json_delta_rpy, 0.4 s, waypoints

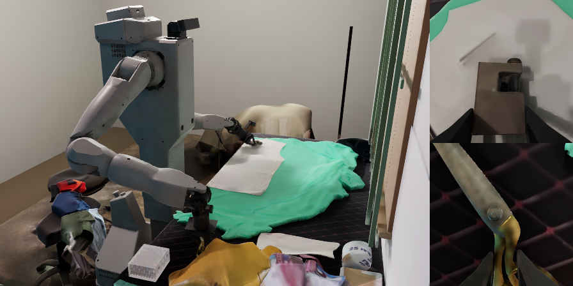R 410 -498 40, -5 19 -98, 99 14 -3, 23. L 289 605 36, 48 56 -68, 75 -66 -2, 48. Camera 885 -1651 879, -33 88 -34, 94 35 0

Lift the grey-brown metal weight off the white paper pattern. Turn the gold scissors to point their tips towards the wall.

{"right": {"position": {"x": 8.2, "y": -4.7, "z": 39.4}, "rotation": {"roll": -0.3, "pitch": -1.2, "yaw": 0.0}, "grip": 0.00}, "left": {"position": {"x": 3.6, "y": -20.2, "z": 36.3}, "rotation": {"roll": 1.0, "pitch": -1.5, "yaw": 0.0}, "grip": 0.05}}
